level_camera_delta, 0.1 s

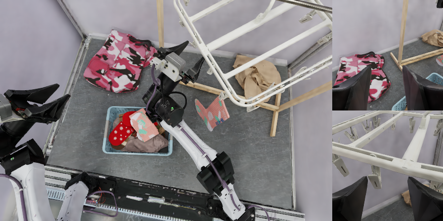R 80 441 308, 61 -37 70, 76 5 -65, 61. L -313 484 199, 64 -17 75, 76 -1 -65, 45. Camera 858, 0 96 28, 100 0 0

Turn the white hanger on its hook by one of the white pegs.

R513516545495499495501 L500500500500500500501
